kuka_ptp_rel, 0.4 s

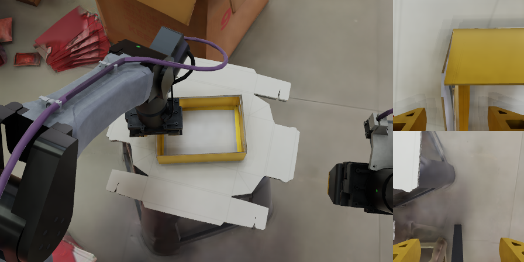R joints -2 73 54 -55 -1 -2, 259 -239 132, 28 0 -96, 0 -100 0, 56. L joints -18 120 83 -54 0 -27, 358 110 22, -2 0 -100, 14 -99 -1, 42. Camera 118 7 700, 34 4 -94, 10 -99 0

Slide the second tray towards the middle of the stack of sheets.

R: GRIP(57.0)
L: PTP_REL {A1 0.02, A2 -2.39, A3 4.00, A4 -6.29, A5 -0.04, A6 0.02}
L: GRIP(44.5)
